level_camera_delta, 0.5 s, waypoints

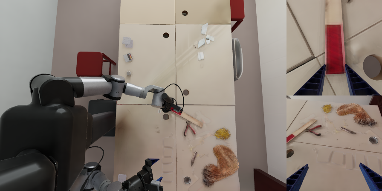R 96 677 -382, 80 59 13, 16 -1 -99, 103. L 229 897 -29, 53 80 -29, -49 1 -87, 41. Camera 914, 0 100 8, 100 0 0

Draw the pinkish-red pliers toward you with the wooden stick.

L486499449500523501479
